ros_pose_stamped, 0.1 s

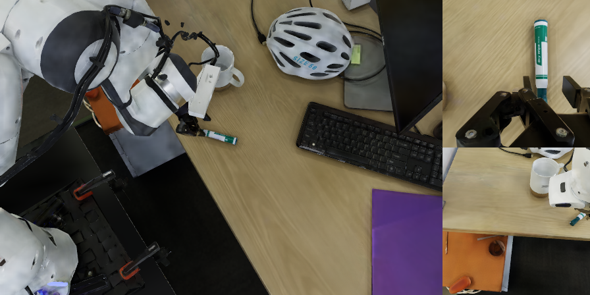R 486 116 50, 25 -34 -91, -79 -62 1, 44. Camera 235 -329 1167, 21 30 -93, 82 -57 0
pose: {position: {x: 0.4864, y: 0.1161, z: 0.0502}, orientation: {x: 0.878, y: -0.427, z: 0.193, w: 0.099}}
gripper: {position: 0.0436}

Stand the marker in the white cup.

pose: {position: {x: 0.4900, y: 0.1112, z: 0.0324}, orientation: {x: 0.867, y: -0.437, z: 0.215, w: 0.109}}
gripper: {position: 0.0440}
